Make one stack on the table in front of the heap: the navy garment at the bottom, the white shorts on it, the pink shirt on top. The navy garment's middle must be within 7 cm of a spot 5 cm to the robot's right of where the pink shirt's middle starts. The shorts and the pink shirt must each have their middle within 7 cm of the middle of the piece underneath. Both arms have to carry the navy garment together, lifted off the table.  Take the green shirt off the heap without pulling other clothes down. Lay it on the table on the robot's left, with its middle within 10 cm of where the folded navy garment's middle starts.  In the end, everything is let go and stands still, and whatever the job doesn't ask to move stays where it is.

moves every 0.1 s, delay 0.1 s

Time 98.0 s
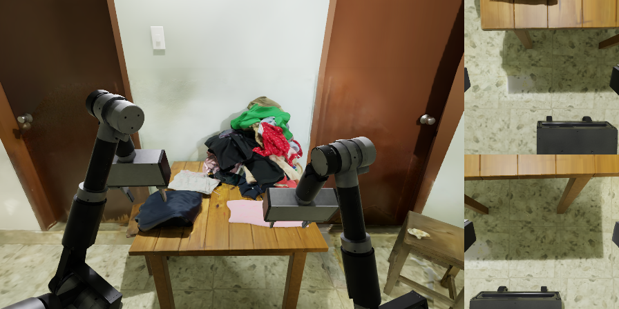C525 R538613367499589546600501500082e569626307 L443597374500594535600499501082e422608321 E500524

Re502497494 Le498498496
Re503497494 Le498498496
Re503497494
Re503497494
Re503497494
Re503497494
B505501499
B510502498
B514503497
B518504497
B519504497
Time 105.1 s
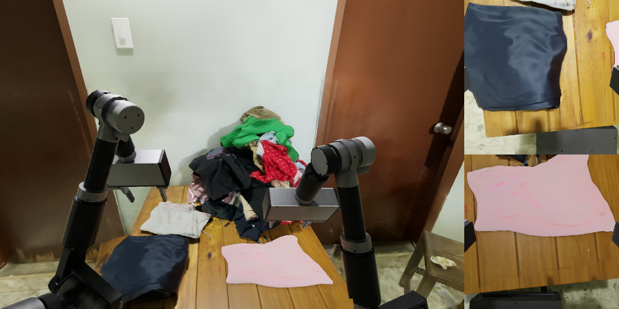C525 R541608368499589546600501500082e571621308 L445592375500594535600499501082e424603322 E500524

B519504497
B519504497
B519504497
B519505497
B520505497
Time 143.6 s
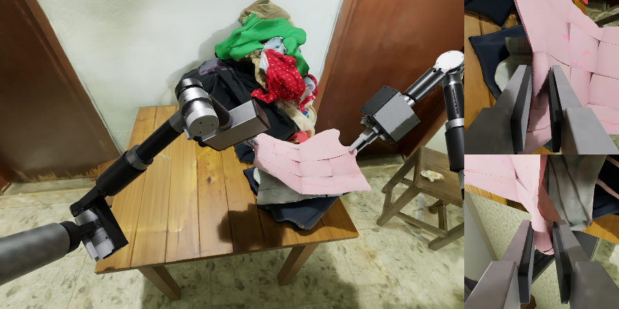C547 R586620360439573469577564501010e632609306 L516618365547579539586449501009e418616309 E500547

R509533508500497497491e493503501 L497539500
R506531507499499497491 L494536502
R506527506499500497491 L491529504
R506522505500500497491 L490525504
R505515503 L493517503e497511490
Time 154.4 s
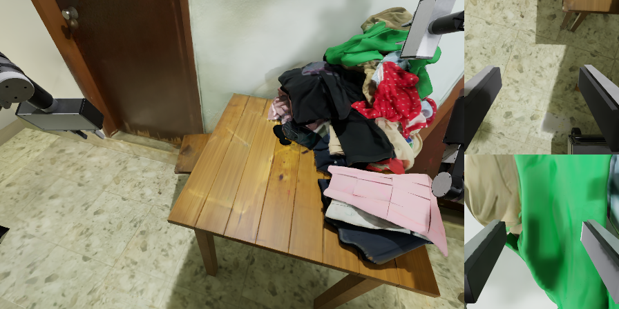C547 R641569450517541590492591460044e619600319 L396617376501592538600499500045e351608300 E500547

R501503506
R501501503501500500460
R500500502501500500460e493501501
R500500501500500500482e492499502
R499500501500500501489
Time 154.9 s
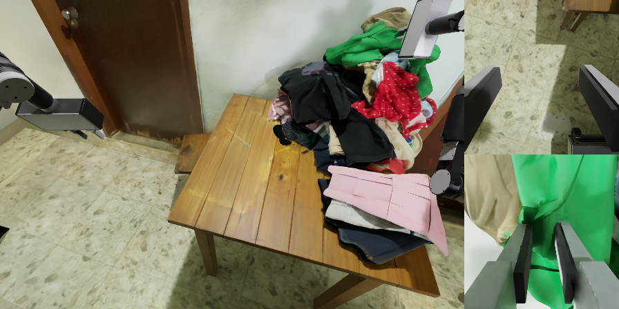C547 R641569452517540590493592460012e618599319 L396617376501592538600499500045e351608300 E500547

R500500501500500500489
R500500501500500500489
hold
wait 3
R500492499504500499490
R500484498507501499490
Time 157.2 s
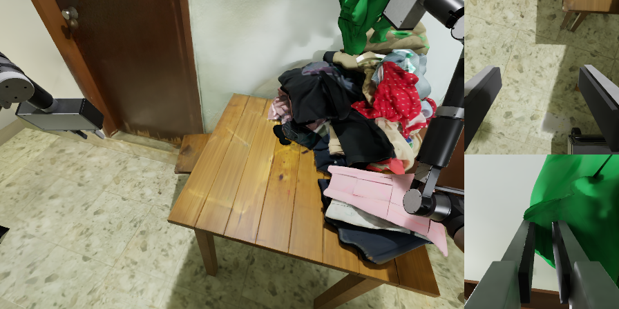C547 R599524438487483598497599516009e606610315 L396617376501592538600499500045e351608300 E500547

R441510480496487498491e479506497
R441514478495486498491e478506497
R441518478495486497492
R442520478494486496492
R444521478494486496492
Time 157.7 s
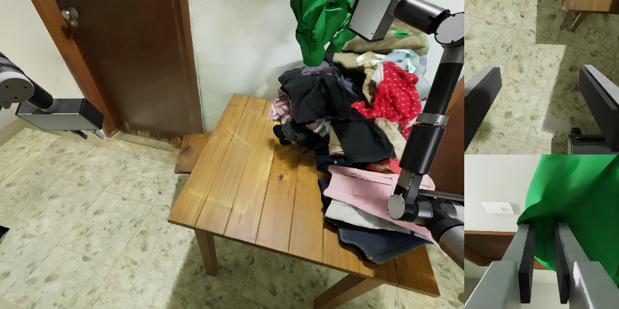C547 R567531427461494592498600506009e598613313 L396617376501592538600499500045e351608300 E500547

R442521477494486497492
R442521478494486497492e476503496
R443522477494486496492e475501497
R444523477494486496492
R449525477494487494492
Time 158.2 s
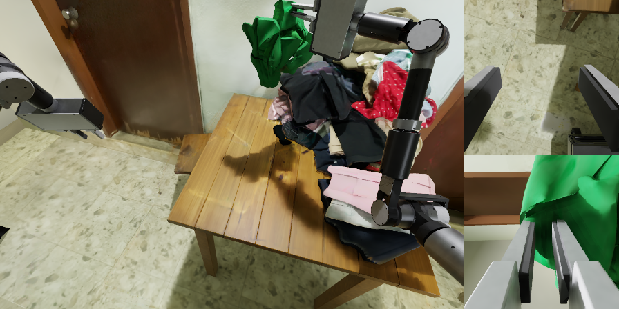C547 R536543414438507578505600494009e589615312 L396617376501592538600499500045e351608300 E500547

R454527477493488493492
R456530476493488492492
R459531476494488491492e484498499
R462532477494488490492e484497499
R462531477493488490492
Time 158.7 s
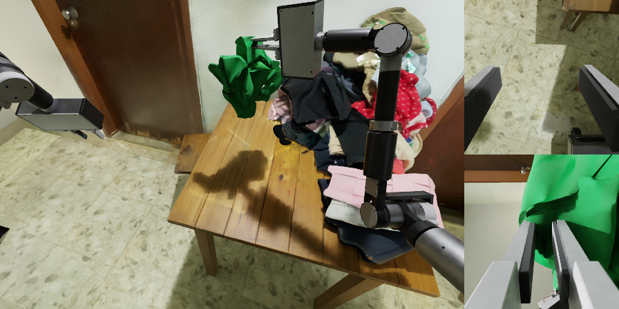C547 R513560401424527560522596484009e582615311 L396617376501592538600499500045e351608300 E500547

R462532476493488490492
R462532476493488491492
R470525482495490493492
R477518486497493494492
R489508494499497497492
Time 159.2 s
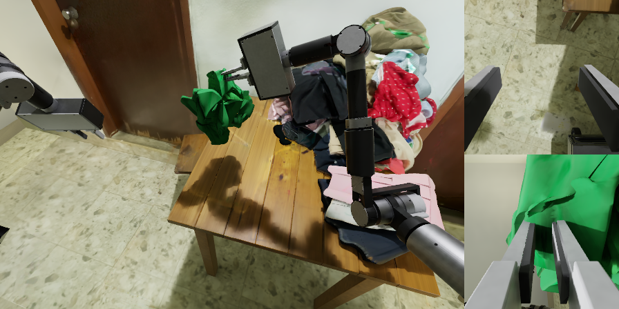C547 R495576390420546539541589479009e577613311 L396617376501592538600499500045e351608300 E500547

R497501498
hold
hold
hold
hold
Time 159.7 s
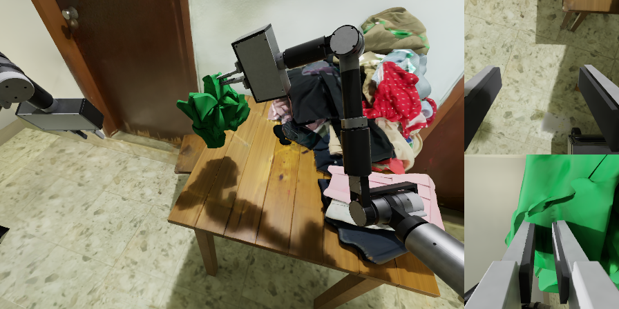C547 R493577389420547538542588479009e575612311 L396617376501592538600499500045e351608300 E500547

hold
hold
hold
hold
hold
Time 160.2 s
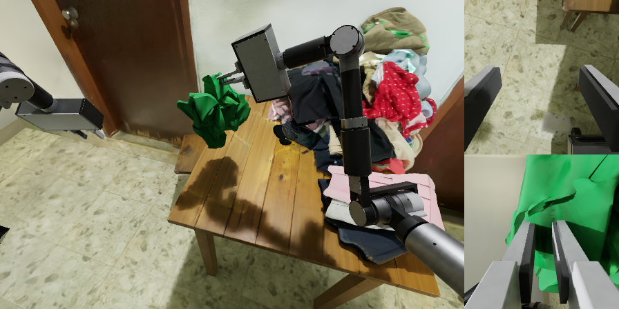C547 R493577389420547538542588480009e575612311 L396617376501592538600499500045e351608300 E500547

hold
hold
hold
hold
hold
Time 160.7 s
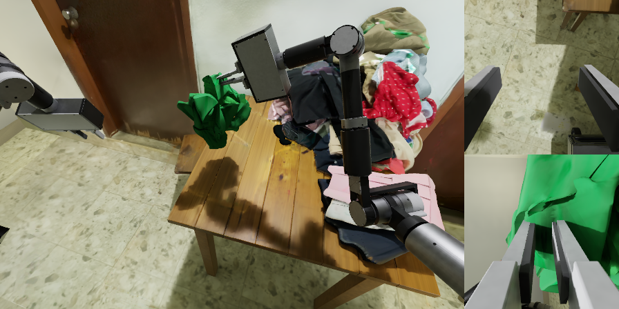C547 R493577389420547538542588480009e575612311 L396617376501592538600499500045e351608300 E500547

hold
hold
hold
hold
hold
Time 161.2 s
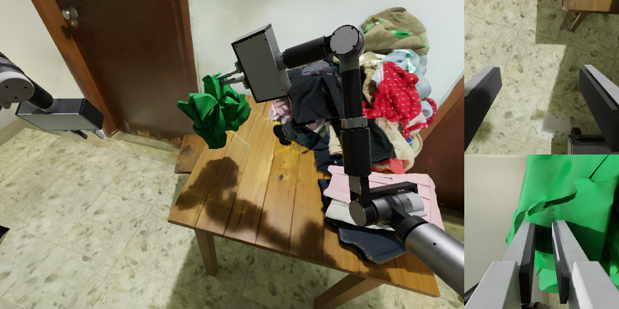C547 R493577389420547538542588480009e575612311 L396617376501592538600499500045e351608300 E500547

hold
hold
hold
hold
hold
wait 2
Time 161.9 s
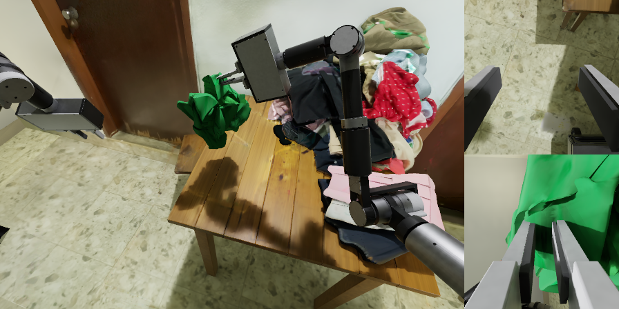C547 R493577389420547538542588480009e575612311 L396617376501592538600499500045e351608300 E500547

hold
hold
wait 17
R500511500498500497492
R499522501497500494492
R499536501496500491492
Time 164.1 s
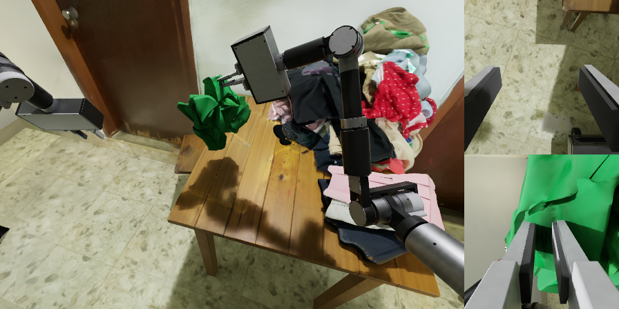C547 R493580389422550537545587478009e575612311 L396617376501592538600499500045e351608300 E500547

R498548500494500488492
R499549500494500487492
R499547500494500488492
R499545500495500489492
R500543499495500489492
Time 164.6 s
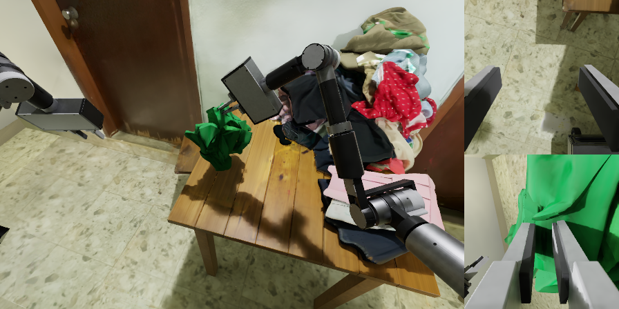C547 R492604389435569531562572470009e576613311 L396617376501592538600499500045e351608300 E500547

R500540499495500490492
R500538500496500491492
R500535500496500492492
R500533500496500492492
R501532499497499492492
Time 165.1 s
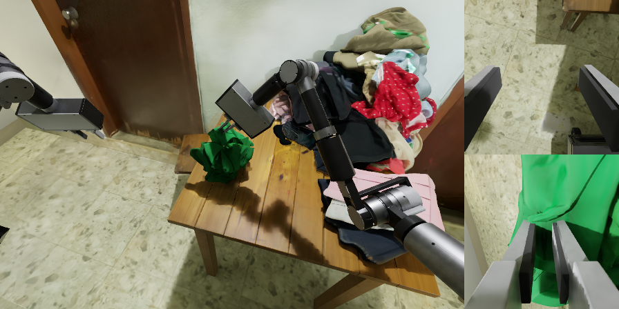C547 R492624389447581525573559464009e574613310 L396617376501592538600499500045e351608300 E500547

R500532499497499493492e491501496
R500524499497500495492e491501496
R499517498498500496492
R500508500499500498540
R499502500499500500540
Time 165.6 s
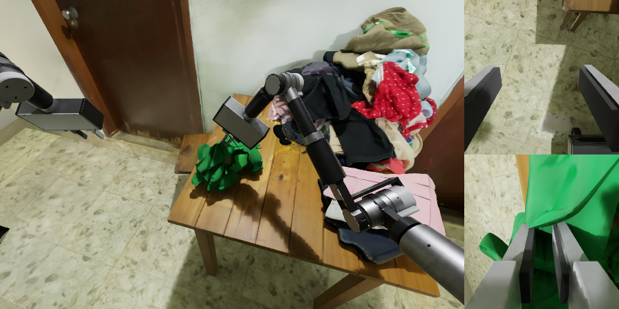C547 R493637388456587521579549462018e572614309 L396617376501592538600499500045e351608300 E500547

R500500500500500500520
hold
hold
hold
R506490497501500502500
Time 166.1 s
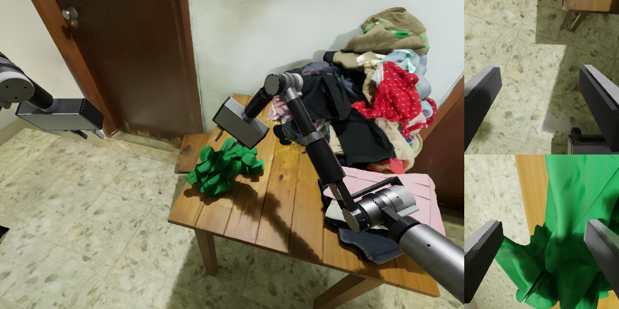C547 R493637389456587521579549462048e572614309 L396617376501592538600499500045e351608300 E500547

R511480495502500504500
R519468492503500506500
R524460489503500507500
R526457490504501508500
R527456489504501508500
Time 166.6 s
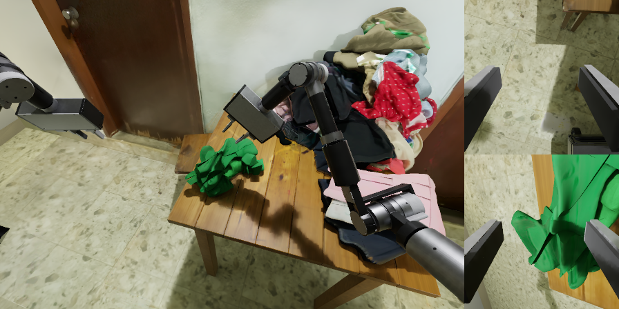C547 R501622384447581524574558466048e577617309 L396617376501592538600499500045e351608300 E500547

R521467492503500506500
R516475494503500505500
R508487497501501503500e498502497
R503497500e495501498
hold
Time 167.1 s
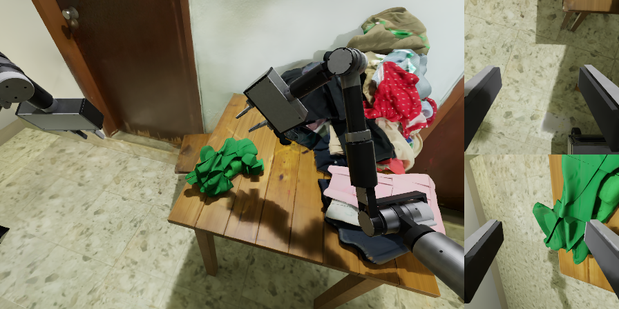C547 R510608381440575529567566467048e582618308 L396617376501592538600499500045e351608300 E500547

hold
hold
hold
hold
hold
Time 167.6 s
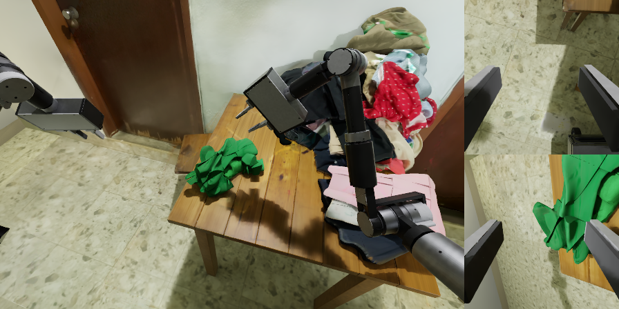C547 R510608381440575528567566467048e581618308 L396617376501592538600499500045e351608300 E500547

hold
hold
hold
hold
hold
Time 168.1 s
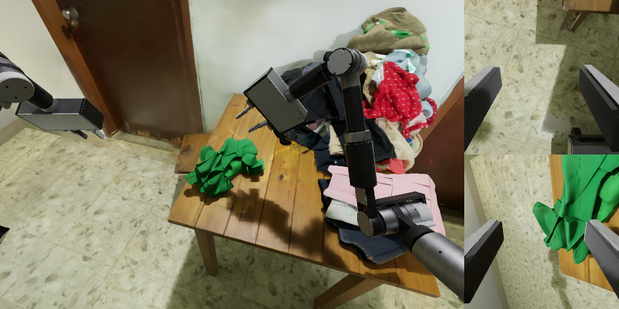C547 R510608381440575528567566467048e581619308 L396617376501592538600499500045e351608300 E500547

hold
hold
hold
hold
hold
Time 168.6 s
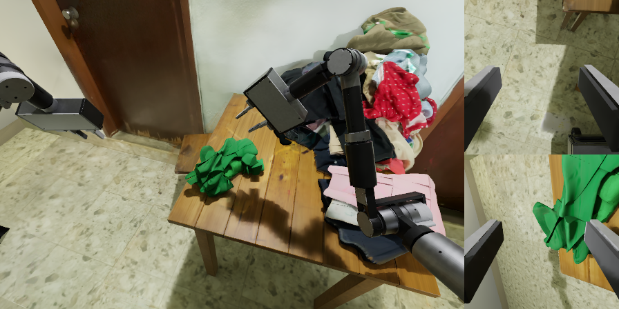C547 R510608381440575528567566467048e581619308 L396617376501592538600499500045e351608300 E500547

done
